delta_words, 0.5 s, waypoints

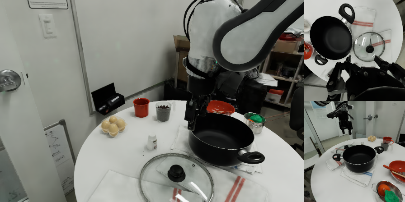R 144 319 478, 3 100 1, -57 3 -82, 84. Camera 525, 0 45 89, 100 -1 0

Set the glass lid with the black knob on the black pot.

R left 53 down 89 near 52 tipnear 1 cw 2 tipleft 2
